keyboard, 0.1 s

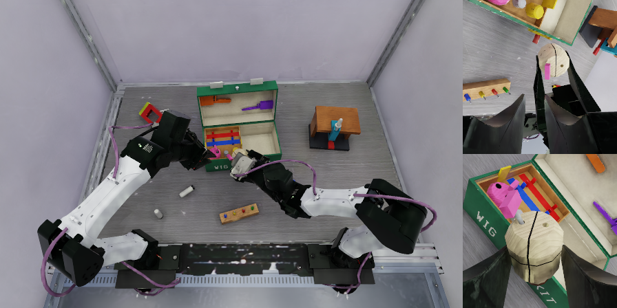R 20 802 444, -64 19 75, 57 -54 62, 51. L -84 725 408, 39 77 50, 64 -62 45, 20. Camera 955, -2 87 50, 100 2 0

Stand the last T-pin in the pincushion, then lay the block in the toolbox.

R> x41 L> d2 f4 l2
